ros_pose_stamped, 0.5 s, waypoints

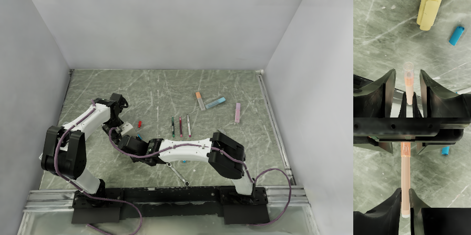R 184 166 88, 53 46 -71, 66 -75 0, 11. L 234 213 77, 0 -1 -100, 66 -75 1, 34. Camera -179 18 968, 52 -4 -85, -3 -100 3
right_pose: {position: {x: 0.1836, y: 0.1663, z: 0.0879}, orientation: {x: -0.865, y: -0.324, z: -0.358, w: 0.134}}
right_gripper: {position: 0.0107}
left_pose: {position: {x: 0.2335, y: 0.2126, z: 0.0775}, orientation: {x: 0.936, y: 0.352, z: 0.000, w: 0.004}}
left_gripper: {position: 0.0342}

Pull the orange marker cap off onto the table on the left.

right_pose: {position: {x: 0.1833, y: 0.1658, z: 0.0851}, orientation: {x: -0.866, y: -0.325, z: -0.356, w: 0.136}}
right_gripper: {position: 0.0000}
left_pose: {position: {x: 0.2354, y: 0.2122, z: 0.0761}, orientation: {x: 0.934, y: 0.356, z: -0.002, w: 0.002}}
left_gripper: {position: 0.0000}
